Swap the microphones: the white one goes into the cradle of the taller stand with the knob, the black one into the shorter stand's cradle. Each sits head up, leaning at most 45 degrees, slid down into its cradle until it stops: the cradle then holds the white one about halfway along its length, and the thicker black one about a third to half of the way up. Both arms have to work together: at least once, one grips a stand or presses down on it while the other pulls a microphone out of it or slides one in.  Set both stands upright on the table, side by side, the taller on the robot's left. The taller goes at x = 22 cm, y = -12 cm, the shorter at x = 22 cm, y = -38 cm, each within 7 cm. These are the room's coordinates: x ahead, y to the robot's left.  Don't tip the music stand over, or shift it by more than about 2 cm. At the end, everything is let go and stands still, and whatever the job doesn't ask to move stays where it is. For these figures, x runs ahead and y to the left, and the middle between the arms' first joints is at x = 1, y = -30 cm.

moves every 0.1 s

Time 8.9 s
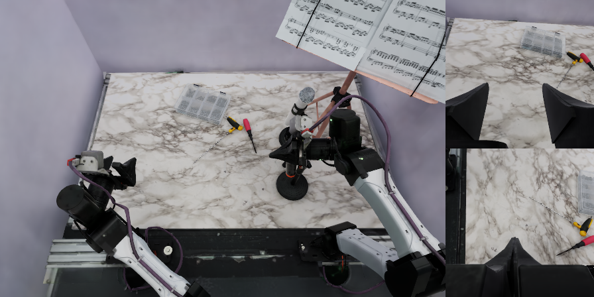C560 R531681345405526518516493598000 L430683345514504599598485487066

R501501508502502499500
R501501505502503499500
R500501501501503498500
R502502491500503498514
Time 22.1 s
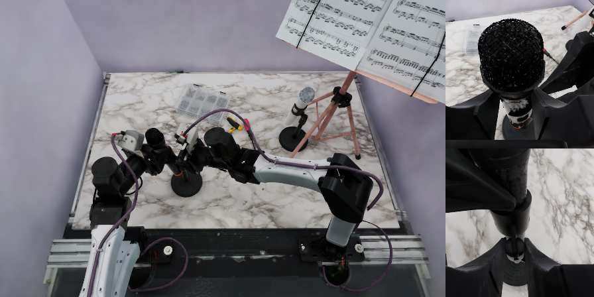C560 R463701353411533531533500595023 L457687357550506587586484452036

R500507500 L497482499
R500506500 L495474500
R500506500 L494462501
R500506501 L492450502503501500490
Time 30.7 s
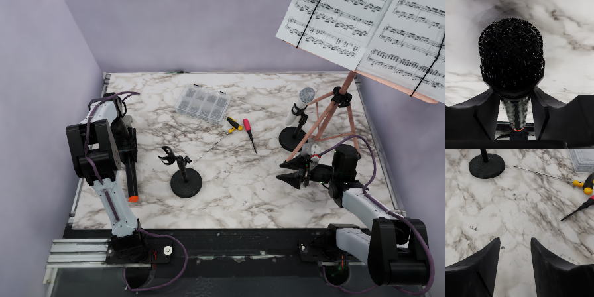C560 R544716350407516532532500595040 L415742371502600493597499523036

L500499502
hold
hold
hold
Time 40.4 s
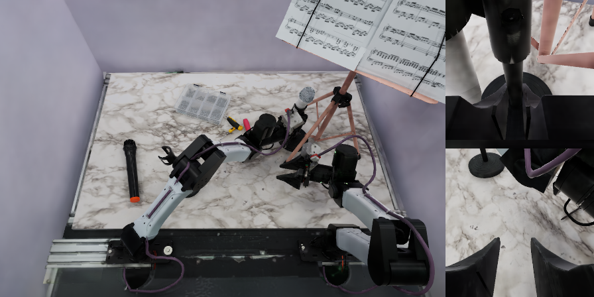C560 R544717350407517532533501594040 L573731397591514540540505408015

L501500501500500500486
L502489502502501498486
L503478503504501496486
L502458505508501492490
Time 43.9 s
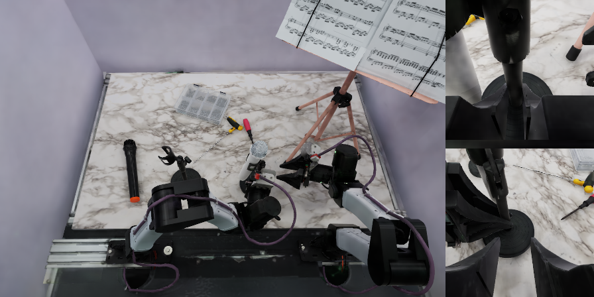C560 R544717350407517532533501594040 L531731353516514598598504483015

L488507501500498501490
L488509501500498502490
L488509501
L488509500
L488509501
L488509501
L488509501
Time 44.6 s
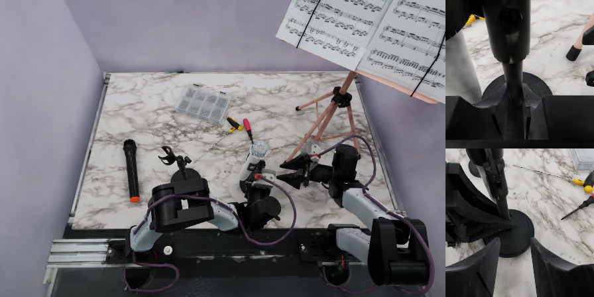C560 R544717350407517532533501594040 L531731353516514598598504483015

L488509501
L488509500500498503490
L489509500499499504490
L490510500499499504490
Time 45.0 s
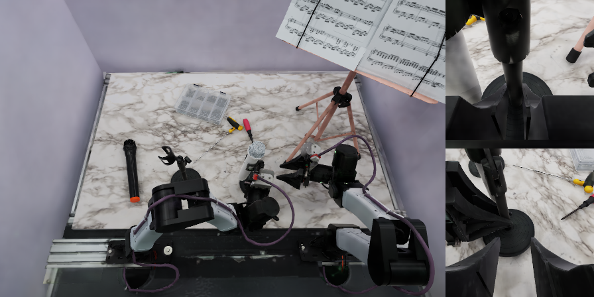C560 R544717350407517532533501594040 L530730353516513598599502484015

L490510500499499505490
L491510500499499505490
L491510500499499505490
L491510500499499506490
L494507500499499504490
L496503500500499502490
L501496500501499499514
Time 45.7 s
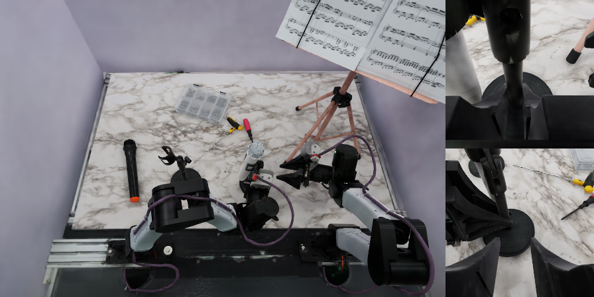C560 R544717350407517532533501594040 L530730353516512598599501484015

L505490501501499496511
L508485500502498493510
L511479500503499491500
L511478493502500492500
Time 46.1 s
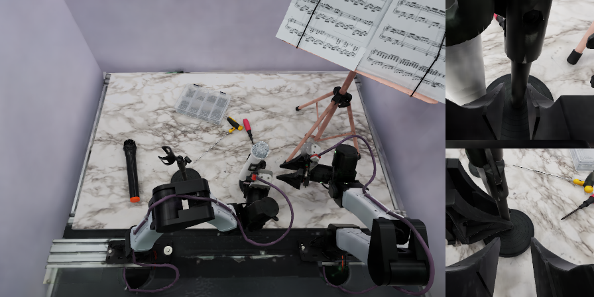C560 R544717350407517532533501594040 L530730353515512598599500485026

L511478487502502492500
R498498503501501500500 L510480474501507497500
R497497504502501500500 L508480463500512501500
R492498505503502500500 L504479456498519508506
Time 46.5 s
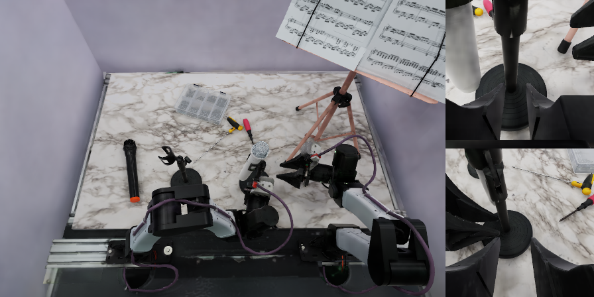C560 R544716350407516532533500594040 L531731347519512597598500480026

R487501504504503500500 L502476454497525514506
R480507501502503500500 L499473459495532518513
R478514498499504500500 L494473463493537523509
R477517500497504500500 L487468478491540521516
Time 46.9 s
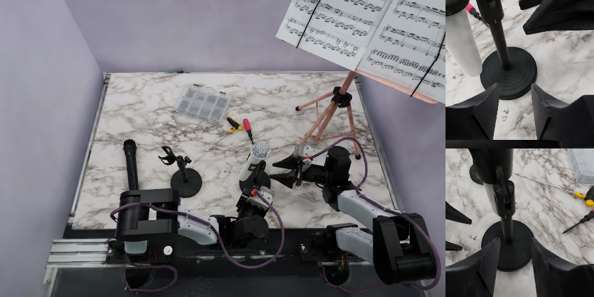C560 R538716350406515531531495595040 L529725334541521589589511456039

R478516503497505500500 L482463488490541517511
R480514506497505500495 L477454504491539510516
R482512507497505500495 L475449512493537504510
R486511507497505500495 L481447510496538501514
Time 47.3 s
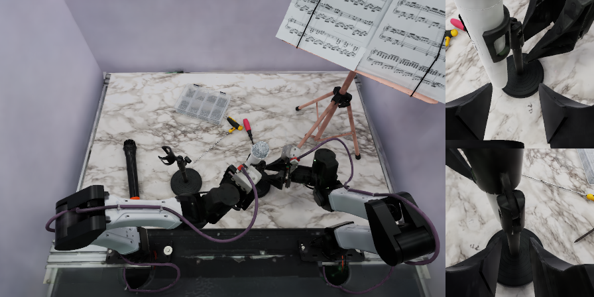C560 R530720350406516530530498595036 L519708339565532569570510429059

R488510507497504500500 L486446506498539499509
R492507506498504500500 L496446499501541498513
R494505506499503500500 L504439496503541495508
R497501506500503500500 L509439493505538493509
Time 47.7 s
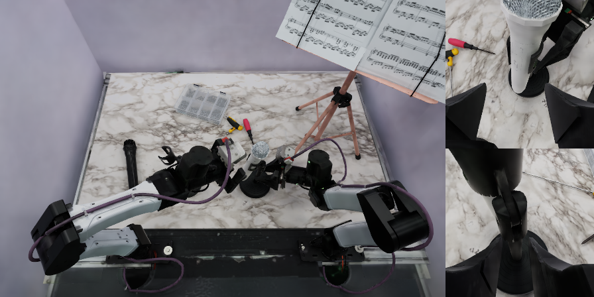C560 R527723350406517530531501595035 L513696345581534549550505413073

R498500505 L510442492507534492505
R499500504 L510451491507526493500
R499500504 L509461493507519495500
R499500504 L508471493506514496500
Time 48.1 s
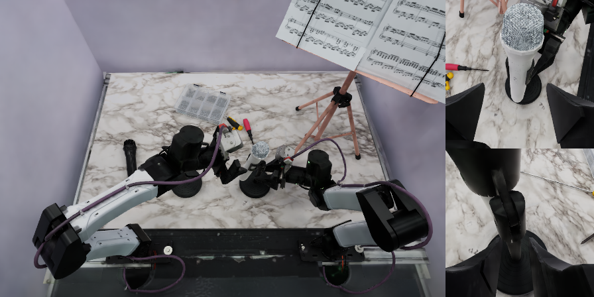C560 R527723351406517531531501595035 L515688345590530532533504406077

R499500504 L506475494506510496500
R499500503 L504476496506507496500
R499500502 L503475497507506496500
L503475499507505495500
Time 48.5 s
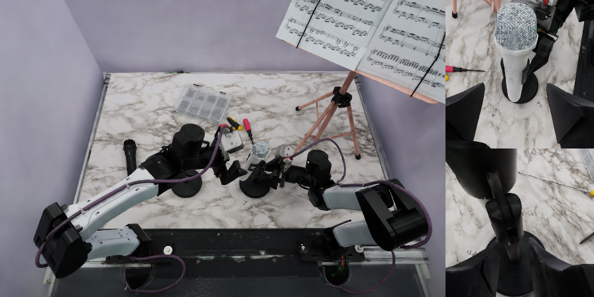C560 R527723351407517532532501595035 L515688344591531529530503405077

L503474499507505495500
L503476500507504495500
L502482499505503496500
L501489499504501498500
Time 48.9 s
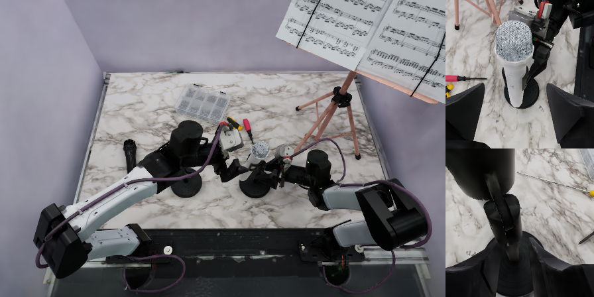C560 R527723352407517532533501594035 L516683344593527526526507404077

L500493500
L500494501
L500496501
L501498501
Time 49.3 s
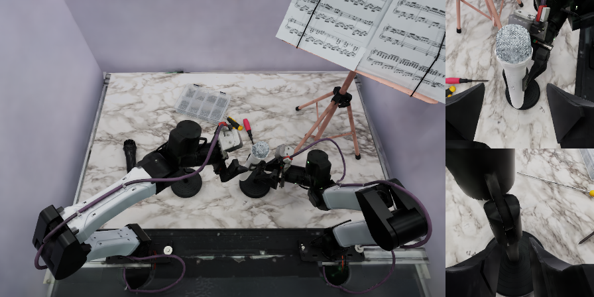C560 R527723352407517532533501594035 L516682344593526526525508404077

hold
hold
hold
hold
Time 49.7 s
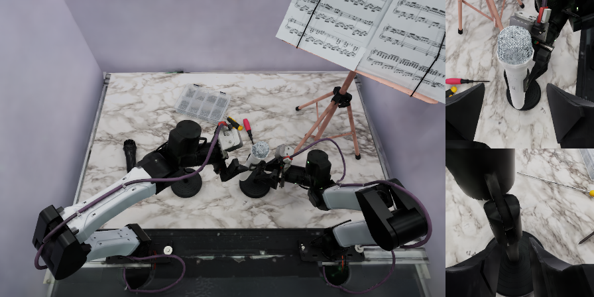C560 R527723352407517532533501594035 L516681344593525527526509404077

hold
hold
hold
hold
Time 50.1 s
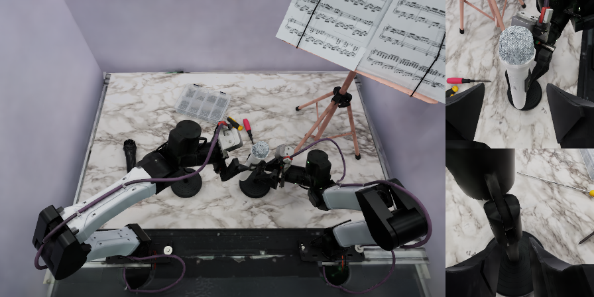C560 R527723352407517532533501594035 L516681345593525528527509404077

hold
R500500500500500500465 L504498501500500498500
R500500500500500500465 L508496503501500497500
R500500500500500500479 L515498505501500496500
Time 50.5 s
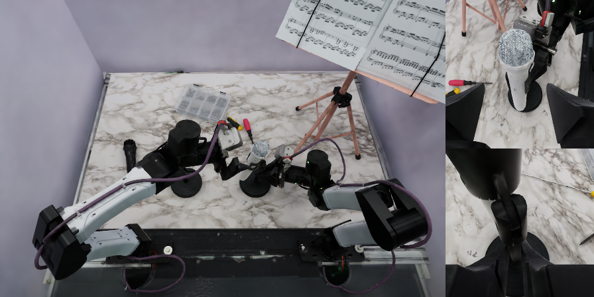C560 R527723351407517532532501595015 L517680345593523529527510404077

R500500500500501500485 L522502506500500496500
R500500500500501500485 L527509506
R500499500501501500485 L529512507498500499500
R499500500 L526511507
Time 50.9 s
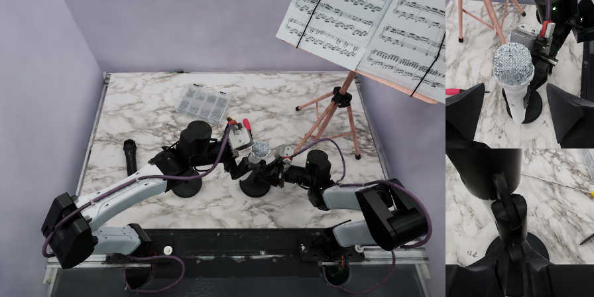C560 R527723351407517532532501595016 L524683347594522528526509404077

L523509507499500500500
R500502499 L516507506
R500504499 L512505504498500501500
R501506499 L507504502
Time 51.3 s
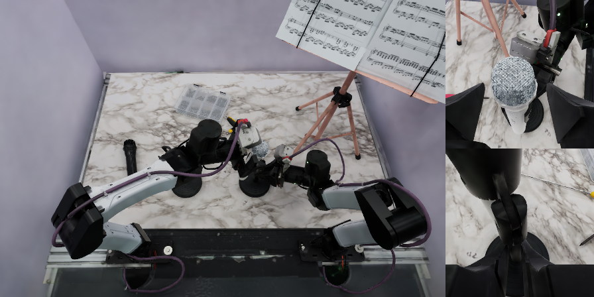C560 R526723351407517532533500595016 L529684349594522528526510404077

R501507498 L504504500
R502507497 L502507499
R502507496 L502508498
R503507495 L502508498
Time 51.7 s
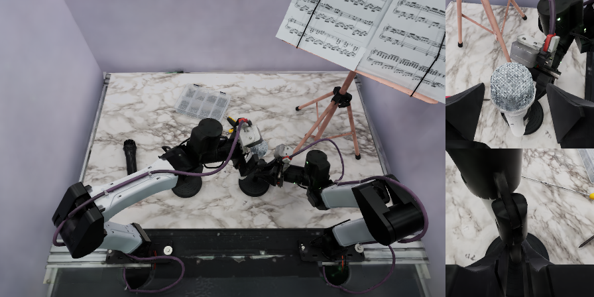C560 R526723352407516532533500595016 L529683349594522528526510404077

R503507495 L502508498
R503507495 L501508499
R502507496 L501506499
R502507496 L500504499
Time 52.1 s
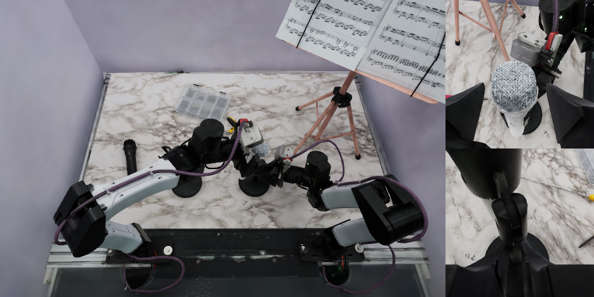C560 R526722352407515532533499594016 L530684349594523527526508404077

R502507497497500498490 L500503499
R502507497497500498490 L499502499
R502507497497500498490 L499502500
R502507497497500498490 L499502500
R502507497497500498490 L499502500
R502507497497500498490 L499502500
R501507497497500498490 L499502500
R502507497497500498490 L499502500
R502507497497500498490
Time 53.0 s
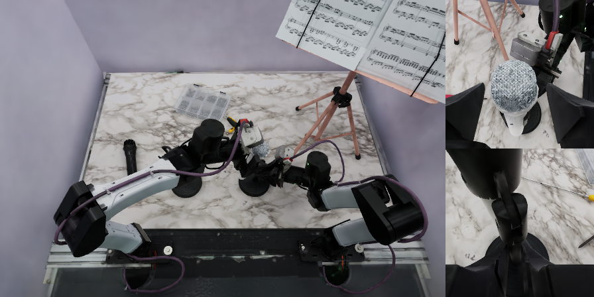C560 R526722352407515533533499594016 L530685349593523527526508404077

R502507497497500498490
R501507497497500498490
R502507497497500498490
R502507497497500498490 L500500500501500500460
R502507497497500498490 L500500499501500500460
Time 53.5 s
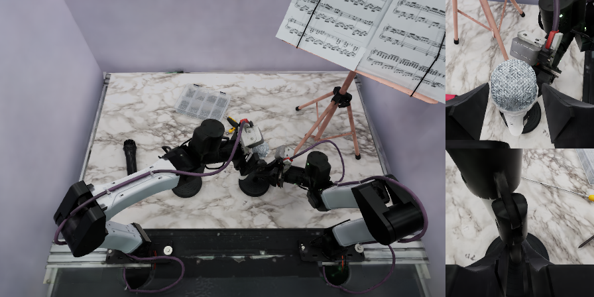C560 R526722352407515533533499594016 L530685349593523527526508404058

R502507497497500498490 L500500499500500500460
R502507497497500498490 L500500500500500500460
R502507497497500498490 L500499500500500500460
R501507497497500498490 L501498500500500500460
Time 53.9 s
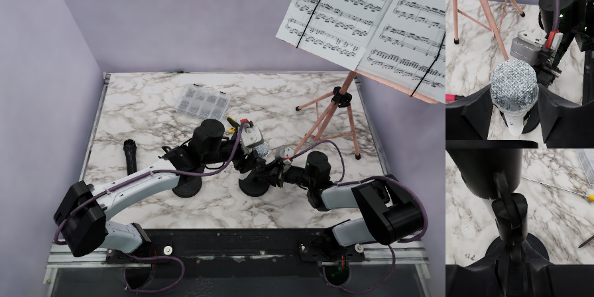C560 R526722352407515533533499594016 L530685349593523527526508404050

R502507497497500498490 L502493499
R502507497497500498490 L503488499
R501507497497500498490 L505476499
R502507497497500498490 L507464499
R502507498497500498490 L510447498
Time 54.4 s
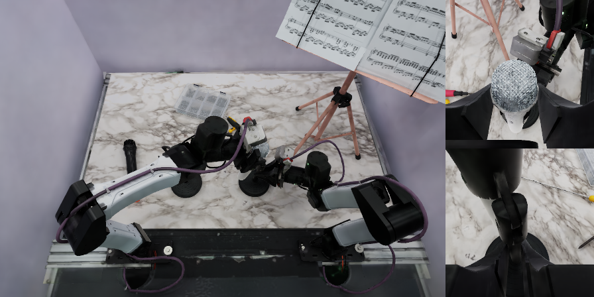C560 R526722351406514532532498595016 L530685349591530527526506404051

R502507498497500498490 L513429497503501495490
R502507498497501498490 L517411496505501491490
R502507499497501498490 L519392495507501487490
R503507501497502498490 L521374495510502481490
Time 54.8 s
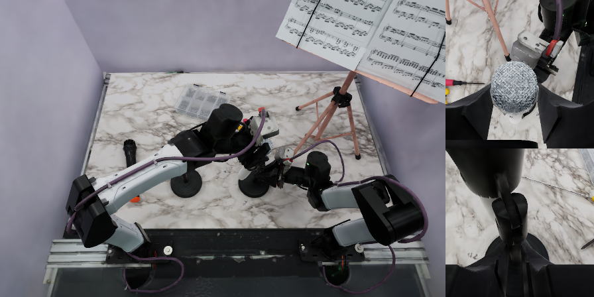C560 R526722351406515531531499595016 L533674348588538527527505404051

R503507501497502498490 L521366493510502479490
R502506500498502498490 L509405495504501488490
R502506500498501498490 L502443500498499498490
R502506500498501498490 L484467506492496502490
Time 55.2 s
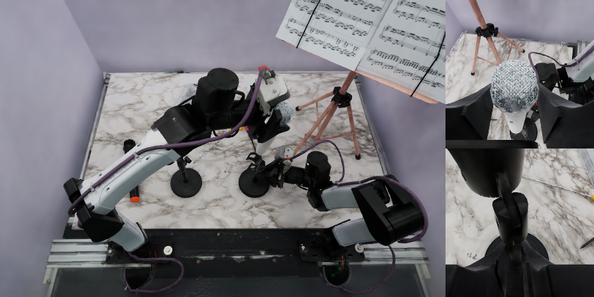C560 R526722351406515531532499595016 L537640347594519527526509404051

R502506500498501498490 L467472506489494501490
R502506500498501498490 L439472508488490497490
R502506500498501498490 L421467510488487492490
R502506500498501498490 L407464504490484487490
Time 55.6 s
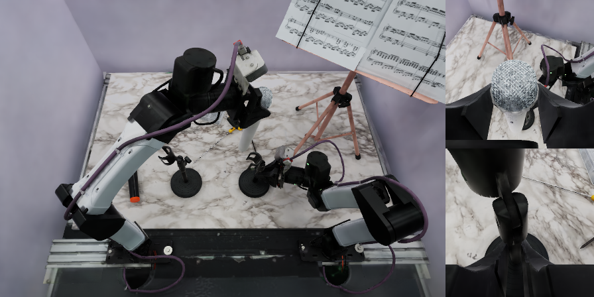C560 R526722351406515531532499595016 L521633354590522538539498408051

R502506500498501498490 L402461498492482483490
R502506500498501498490 L404467496495480483490
R502506500498501498490 L409474501496478483490
R502506500498501498490 L413486506498474486490
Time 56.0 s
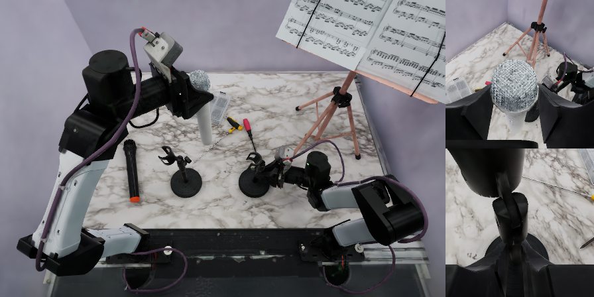C560 R526722351406515531532499595016 L487623355578510561562487423051

R502506500498501498490 L415494510500472488490
R502506500498501498490 L418500510503470491490
R502506500498501498490 L419502509506469493490
R502506500498501498490 L434508504507474496490
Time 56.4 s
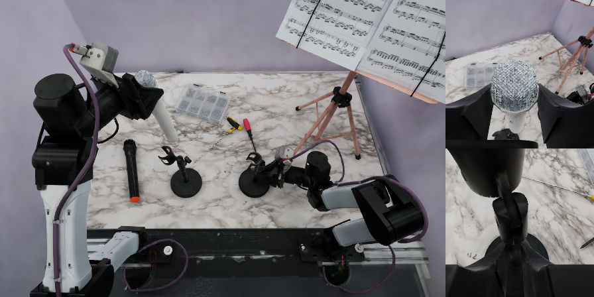C560 R526722351406515531532499595016 L458626359551506586585481451051

R502506500498501498490 L447512501507478498490
R502506500498501498490 L469514499505487499490
R502506500498501498490 L483514499504492500490
R502506500498501498490 L494508499504497500490
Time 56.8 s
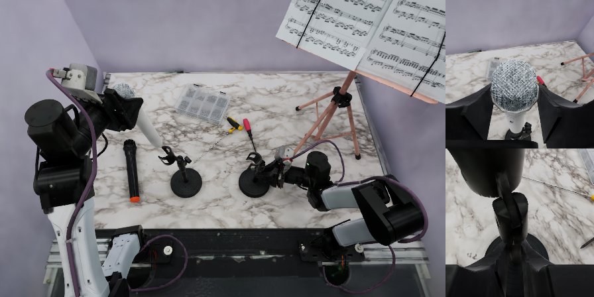C560 R526722351406515531532499595016 L448633357536505593592480466051

R502506500498501498490 L498505501504499500490
R502506500498501498490 L498499503504499500490
R502506500498501498490 L498495503505499500490
R502506500498501498490 L497492503505499500490
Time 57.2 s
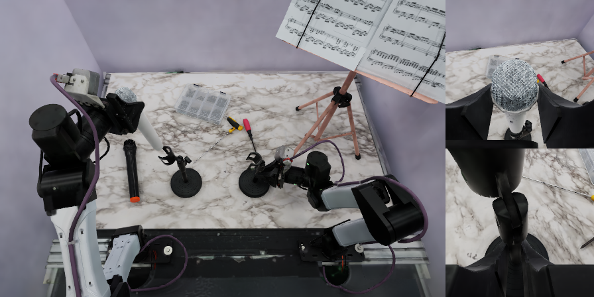C560 R526722351406515531532499595016 L448635357536506593592480466051

R502506500498501498490 L498492502505499500490
R502506500498501498490 L498493502504499500490
R502506500498501498490 L498493502504499500490
R502506500498501498490 L498494502504499500490
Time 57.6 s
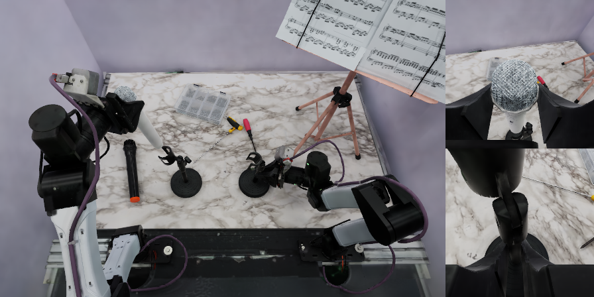C560 R526722351406515531532499595016 L448635357536504593592481465050

R502506500498501498490 L498495501
R502506500498501498490 L498497501
R502506500498501498490 L499498500
R502506500498501498490
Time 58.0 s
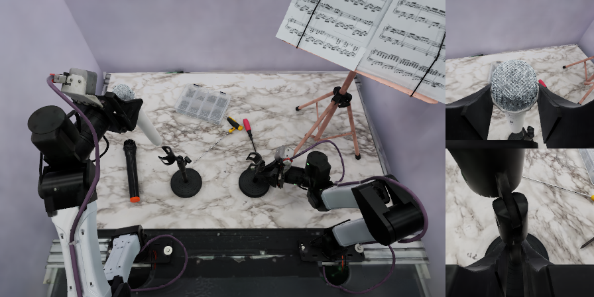C560 R526722351406515531532499595016 L447633358535501594592482466050

R502506500498501498490
R502506500498501498490
R502506500498501498490 L501504500
R502506500498501498490 L502507500498500500490
R502506500498501498490 L503513499
R502506500498501498490 L504517499497501501490
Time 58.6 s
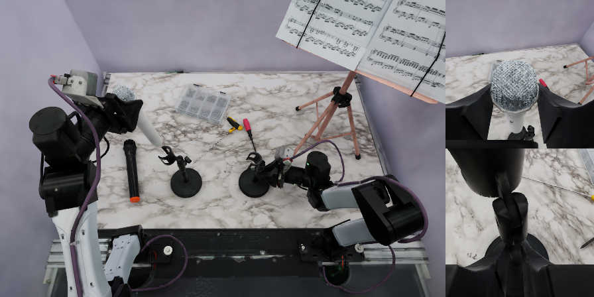C560 R526722351406515531532499595016 L447635358534502594592481467050

R502506500498501498490 L505519499497501501490
R502506500498501498490 L505517499
R502506500498501498490 L505515500
R502506500498501498490 L504512500
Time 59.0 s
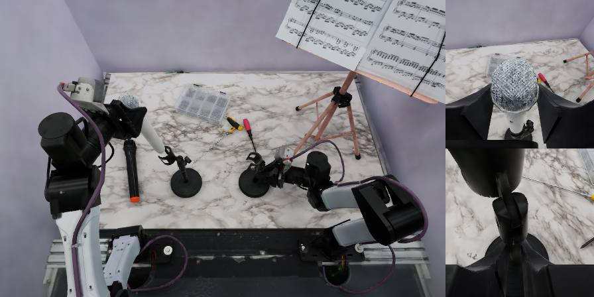C560 R526722351406515531532499595016 L448641357535505594592480467050

R502506500498501498490 L504510500
R502506500498501498490 L503510500
R502506500498501498490 L504512500
R502506500498501498490 L504512500
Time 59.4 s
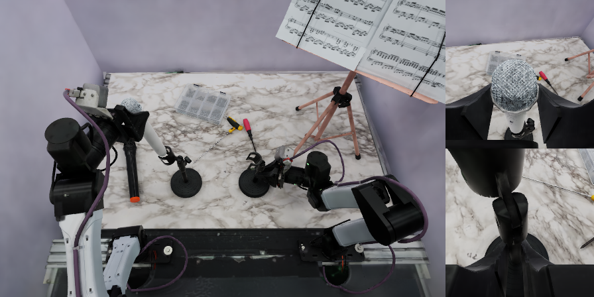C560 R526722351406515531532499595016 L448645357535506594592480467050

R502506500498501498490 L505511500
R502506500498501498490 L505510500
R502506500498501498490 L504508500
R502506500498501498490 L503506500
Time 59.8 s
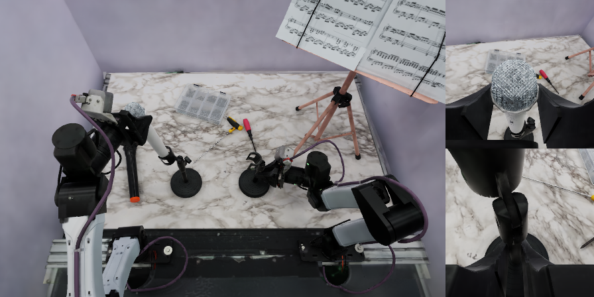C560 R526722351406515531532499595016 L449649357535505594592480467050

R502506500498501498490 L502503500
R502506500498501498490 L502501500
R502506500498501498490 L503500500
R502506500498501498490 L503500500
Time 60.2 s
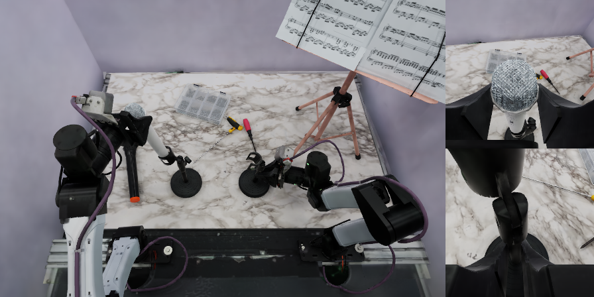C560 R526722351406515531532499595016 L449649357534505594592480467050

R502506500498501498490 L503500500
R502506500498501498490
R502506500498501498490
R502506500498501498490
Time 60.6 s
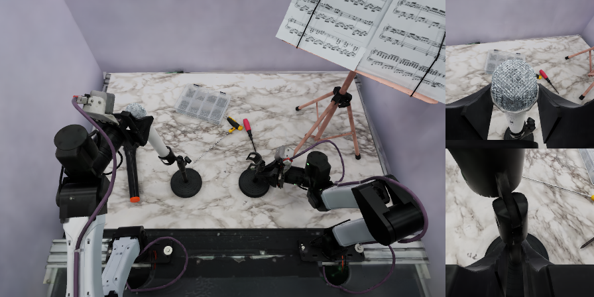C560 R526722351406515531532499595016 L450649357535505593592480466050

R502506500498501498490
R502506500498501498490 L500502500
R502506500498501498490 L500505500
R502506500498501498490 L501511500
R502506500498501498490 L503515500
R502506500498501498490 L504522500
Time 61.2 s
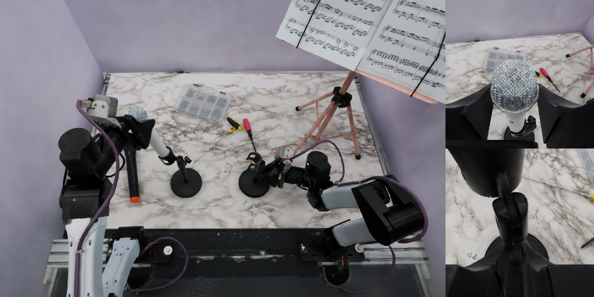C560 R526722351406515531532499595016 L451654357536505593592481466050

R502506500498501498490 L505525500
R502506500498501498490 L504530500
R502506500498501498490 L504531500
R502506500498501498490 L504531501
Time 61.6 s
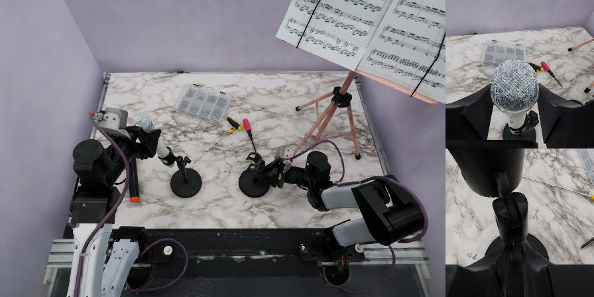C560 R526722351406515531532499595016 L452663357536506593592481466050

R502506500498501498490 L504530501
R502506500498501498490 L504529501
R502506500498501498490 L504528501
R502506500498501498490 L503523501
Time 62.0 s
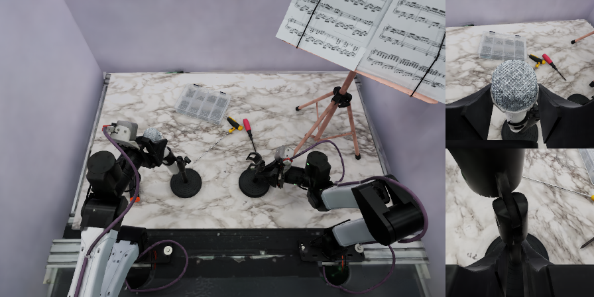C560 R526722351406515531532499595016 L455677356537507593592481465050

R502506500498501498490 L503519501
R502506500498501498490 L501513501
R502506500498501498490 L501510501
R502506500498501498490 L500508501
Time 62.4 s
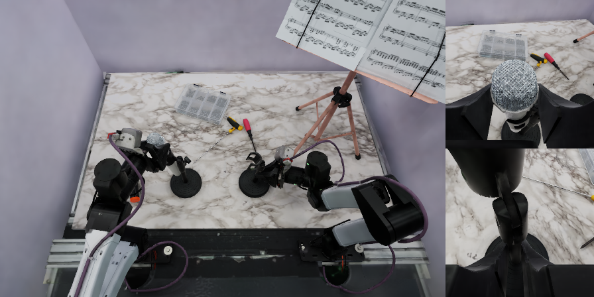C560 R526722351406515531532499595016 L455681356536504593592482465050

R502506500498501498490 L501510501
R502506500498501498490 L501510501
R502506500498501498490 L501510500496500499490
R502506500498501498490 L500510500496500499490
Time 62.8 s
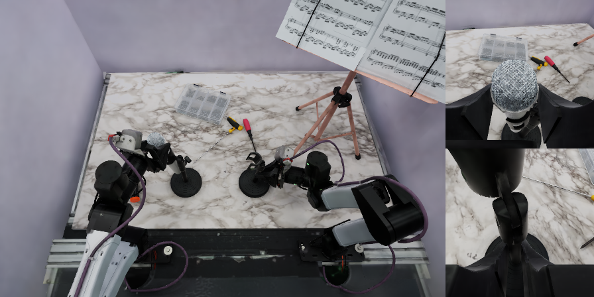C560 R526722351406515531532499595016 L456681357535501594592483466050

R502506500498501498490 L500510500496500500490
R502506500498501498490 L500510500496500500490
R502506500498501498490 L500510500496500500490
R502506500498501498490 L500510500496500500490
R502506500498501498490 L500510500496500500490
R502506500498501498490 L500509500496500500490
R502506500498501498490 L500509500496500500490
R502506500498501498490 L500509500496500500490
R502506500498501498490 L501509500496500500490
R502506500498501498490 L501509499496501500490
R502506500498501498490 L501508499496501500490
R502506500498501498490 L500508500496500500490
R502506500498501498490 L502508499497501500490
R502506500498501498490 L501508499497501500490
R502506500498501498490 L501507499497501501490
R502506500498501498490 L501506499
